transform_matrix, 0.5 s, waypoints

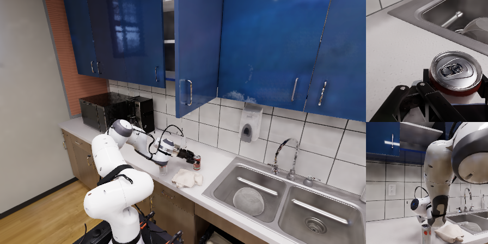R 709 87 75, 53 -72 -45, -80 -60 1, 58. Camera -327 -530 856, 75 55 -37, 59 -81 0
matrix: 0.278 -0.801 0.530 0.709 -0.356 -0.599 -0.717 0.087 0.892 0.011 -0.452 0.075; gripper: 0.058

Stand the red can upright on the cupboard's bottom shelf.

matrix: 0.273 -0.800 0.534 0.710 -0.347 -0.599 -0.722 0.086 0.897 0.012 -0.441 0.077; gripper: 0.019
